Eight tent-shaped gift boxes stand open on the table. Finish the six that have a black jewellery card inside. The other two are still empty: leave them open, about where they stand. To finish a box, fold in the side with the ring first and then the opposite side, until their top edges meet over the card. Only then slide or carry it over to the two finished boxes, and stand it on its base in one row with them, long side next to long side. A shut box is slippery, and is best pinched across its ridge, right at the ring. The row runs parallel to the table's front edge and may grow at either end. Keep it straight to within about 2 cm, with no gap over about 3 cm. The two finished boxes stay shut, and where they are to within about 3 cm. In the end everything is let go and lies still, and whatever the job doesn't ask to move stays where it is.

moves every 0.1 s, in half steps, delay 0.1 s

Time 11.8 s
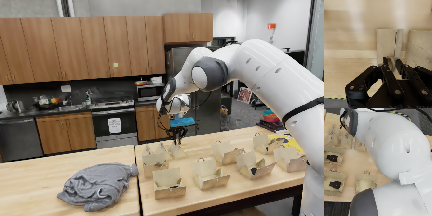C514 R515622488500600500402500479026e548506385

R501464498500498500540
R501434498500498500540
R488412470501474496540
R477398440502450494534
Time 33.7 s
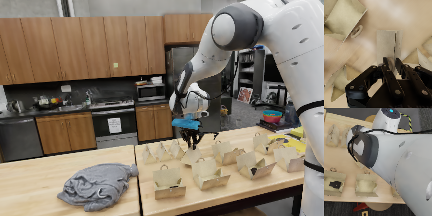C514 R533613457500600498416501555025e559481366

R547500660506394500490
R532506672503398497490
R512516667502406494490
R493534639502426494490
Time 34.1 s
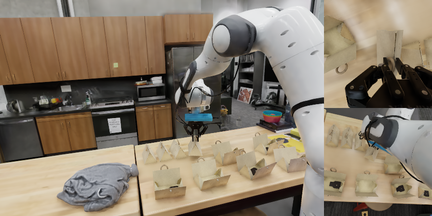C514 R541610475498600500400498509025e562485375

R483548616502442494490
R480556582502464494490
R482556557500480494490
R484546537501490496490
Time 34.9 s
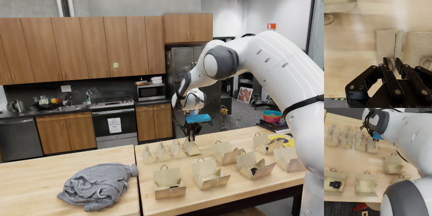C514 R537619492499600499402499479025e560500388

R495516511
R497514512
R499512512
R499512512
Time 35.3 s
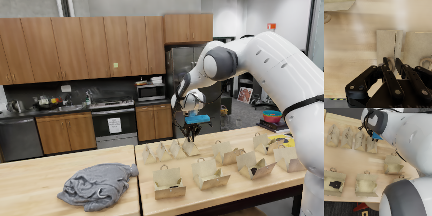C514 R537620492499600499402499478025e559501389

R499512512
R499512512
R501512513
R501508511
R502504509
R501502504
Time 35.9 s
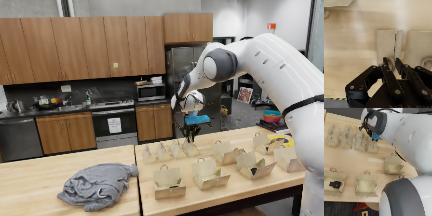C514 R537621493500600499403499477025e559502390

hold
hold
hold
hold
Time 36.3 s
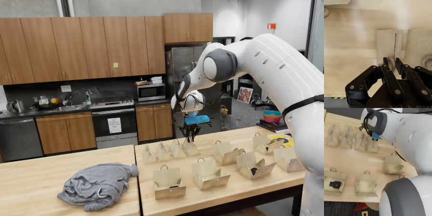C514 R537621493500600500402500478025e560502390

hold
hold
R501498498500500500540
R501496498500500500540
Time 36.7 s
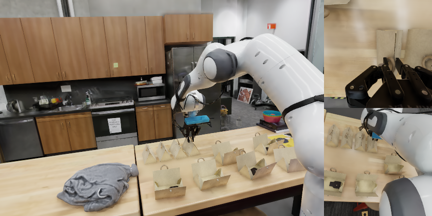C514 R537621494500600500402500478025e560502390

R501464498500500500540
R501430496500500500540
R480410459498480501540
R463396417498462501534
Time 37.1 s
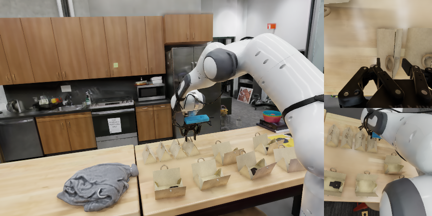C514 R536619495500600502402500478060e560501389

R440418363493436502524
R427446320493420504515
R424470299491410504505
R430482294493408504500
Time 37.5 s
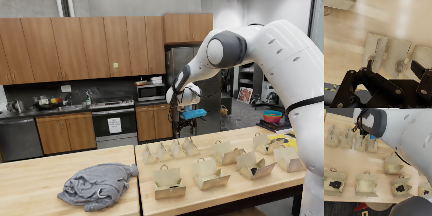C514 R526610481499600500412500452089e561491381

R435486298495406505500
R438484303496404505500
R441482308496404505500
R442482310497404503500
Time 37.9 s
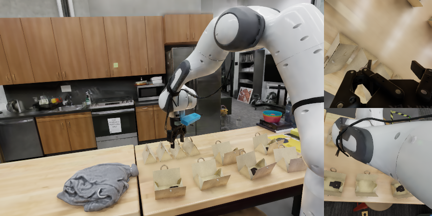C514 R512611454498600497443496418089e562482370

R441482314495406503500
R442482316495406503500
R452482342498418501500
R464484368498428501500
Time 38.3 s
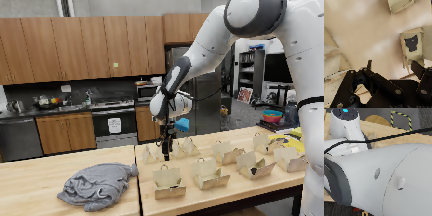C514 R499611428500600493486493401089e563477361

R487484418499452502500
R506484456499472502500
R517484484499484502500
R520484495499490502500
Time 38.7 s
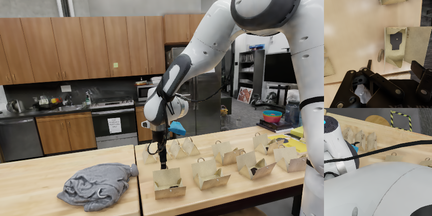C514 R494611415501600492508492401089e563475357

R518484497499494502500
R518484497
R516486496
R510488494
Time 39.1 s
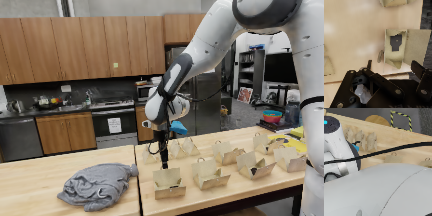C514 R495610415501600493511493401089e564474356

R504494493
R500498494
R497502495
R495504496
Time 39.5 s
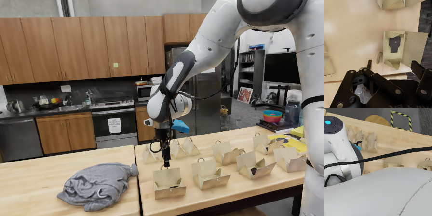C514 R497608415500600493511493401089e565473355

R494502498
R496502499
R496502501
R498502501
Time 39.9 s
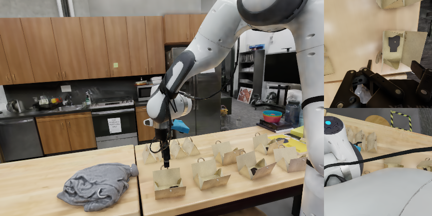C514 R497609414500600492511492401089e565473355

R498502501
R498502501
R498502501
R498502501
R499502502
R499502502
R498534499
R497566497501498498500
R497580497
R494582498
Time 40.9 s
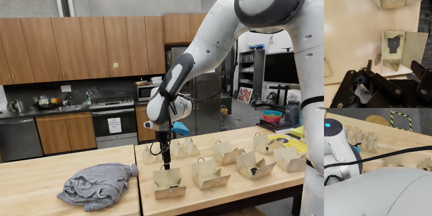C514 R497612413501600491511491401089e564474356

R497556487
R499528475
R500500456
R504484441505500504500
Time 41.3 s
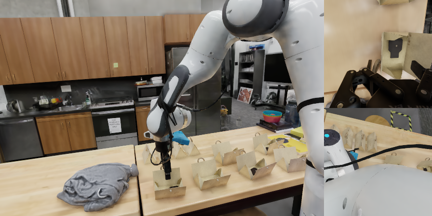C514 R497622411502600491512490401089e559477359

R507482427505502504500
R511480420505504504500
R515482421505504505500
R516484426505504505500
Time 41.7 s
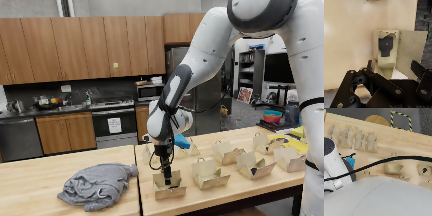C514 R497621403503600491513491401089e560475356

R534486451505504504500
R551488474507504504500
R554496486509504505500
R553504490511504505500
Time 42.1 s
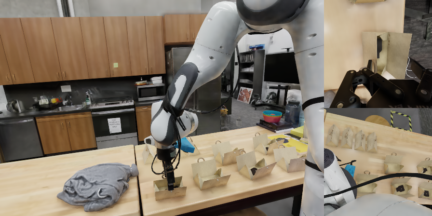C514 R500621396502600491513491401089e562473353

R539514492509502505500
R527520493510502503500
R513518506508500502500
R502516515508500502500
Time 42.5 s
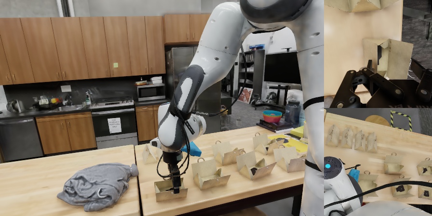C514 R505624394501600494512493401089e564472352

R491508533508500502500
R482502549510500503500
R457492559510502503500
R437484562510502503500
